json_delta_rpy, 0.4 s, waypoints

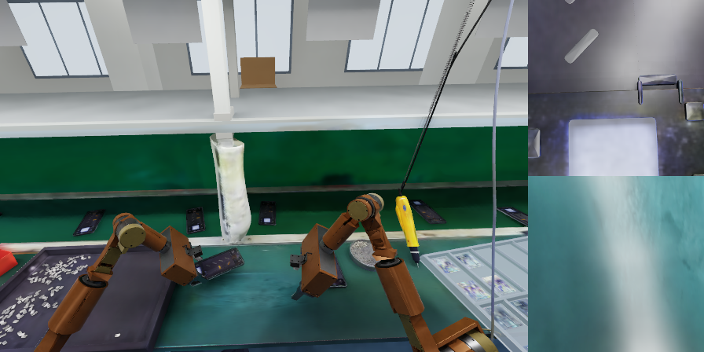R 589 -82 114, 6 41 -91, 99 -17 -1, 84. L 661 210 77, 22 -45 -86, -90 -43 0, 80. Base. Camera 201 2 660, 88 0 -48, 0 -100 -2

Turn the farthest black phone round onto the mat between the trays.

{"right": {"position": {"x": -1.2, "y": 10.9, "z": -10.7}, "rotation": {"roll": -0.3, "pitch": 0.0, "yaw": 0.4}, "grip": 0.99}, "left": {"position": {"x": -37.7, "y": -105.1, "z": -3.9}, "rotation": {"roll": -0.2, "pitch": 0.2, "yaw": -23.3}, "grip": 0.81}}
